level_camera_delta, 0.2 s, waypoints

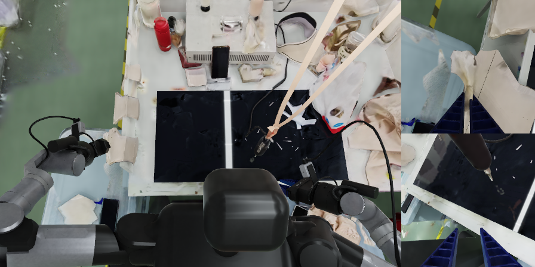R 282 1087 146, -65 65 40, 76 49 44, 32. L -367 1094 285, 15 88 45, 92 -29 28, 9. Camera 1224, 0 96 29, 100 0 0

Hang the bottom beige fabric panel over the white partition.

R500500500500500500501 L501511496498500499491
